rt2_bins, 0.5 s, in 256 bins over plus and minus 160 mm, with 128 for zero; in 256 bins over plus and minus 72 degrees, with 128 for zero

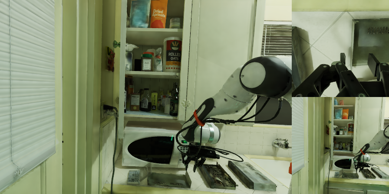R 538 -87 84, 15 5 -99, 45 89 11, 44. Camera -94 486 553, 92 -39 -6, -39 -92 4

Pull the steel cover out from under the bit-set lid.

0 133 128 101 128 128 128 168
